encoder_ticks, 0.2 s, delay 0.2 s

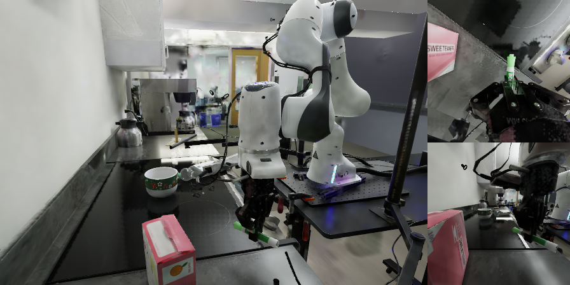R joints 23 26 15 -117 -8 143 -83, 471 368 69, 0 3 -100, -81 -58 -1, 18. Camera 669 810 418, -20 -95 -25, -98 21 0
2313,2340,2213,712,1962,3677,1098,18

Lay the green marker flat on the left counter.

2394,2466,2180,828,1914,3680,1236,0
